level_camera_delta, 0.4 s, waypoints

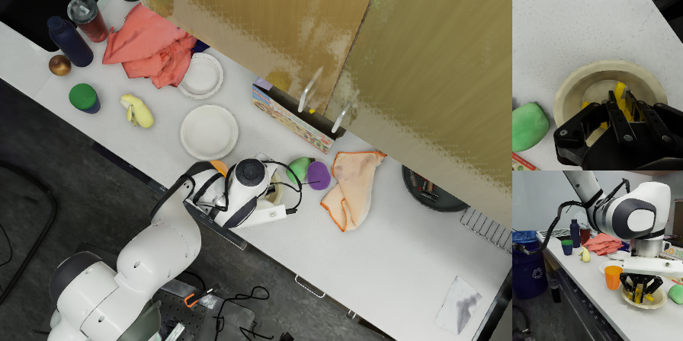R -12 1439 216, 1 100 -1, -98 0 -21, 22. Camera 1460, 0 98 20, 100 0 0

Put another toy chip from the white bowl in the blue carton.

R505506507500498501478
